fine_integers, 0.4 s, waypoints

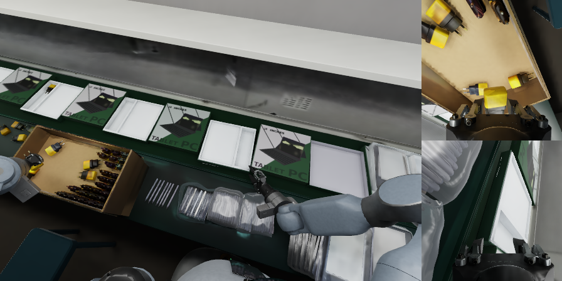R 504 -3 54, 69 54 -49, 43 25 87, 52. L 215 779 273, 31 58 -75, -87 49 1, 40. Camera 105 75 932, 50 15 -85, 28 -96 0
50417,-305,5416,11287,21209,12854,5161,21517,77925,27292,-12544,21424,4850,3971

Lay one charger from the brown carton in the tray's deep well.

49911,-797,4570,11465,21376,12585,5165,21519,77915,27288,-12549,21425,4850,2478
